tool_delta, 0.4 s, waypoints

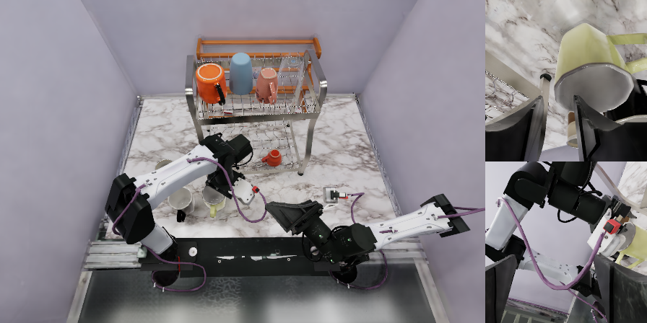R 85 564 189, -65 -16 74, 20 91 37, 87. L -80 729 321, 5 100 -4, -54 -1 -84, 36. Camera 855, 0 87 49, 100 0 0

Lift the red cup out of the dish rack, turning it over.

R500500500500500500501 L530472430534515462501
